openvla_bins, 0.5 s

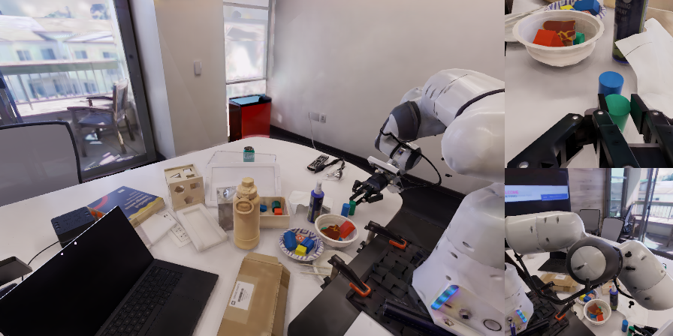R 428 135 1024, -81 55 -21, -49 -43 76, 28. Camera 667, 1 -88 -48

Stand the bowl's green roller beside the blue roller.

128 129 127 127 127 129 121
